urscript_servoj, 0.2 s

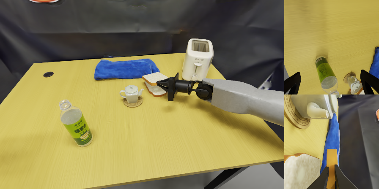R joints -72 -53 91 95 7 17 -2, 682 -63 76, 49 85 -17, 23 7 97, 7. L joints 7 163 -23 -125 -117 9 -37, 419 419 278, 33 0 -94, 94 -1 33, 86. Torso joints -547. Base. Head -5 44. Camera 162 55 508, 72 -6 -69, -8 -100 -1
servoj([-1.2517, -0.9318, 1.5808, 1.6567, 0.1260, 0.2923, -0.0374]) # right
rq_move(234) # right
servoj([0.1242, 2.8496, -0.4067, -2.1791, -2.0492, 0.1574, -0.6467]) # left
rq_move(12) # left
set_torso([-0.547])
set_base([0.000, 0.000, 0.0000])
set_head([-0.0855, 0.7683])

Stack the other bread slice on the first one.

servoj([-1.2426, -0.9264, 1.5833, 1.6456, 0.1356, 0.2952, -0.0497]) # right
rq_move(9) # left
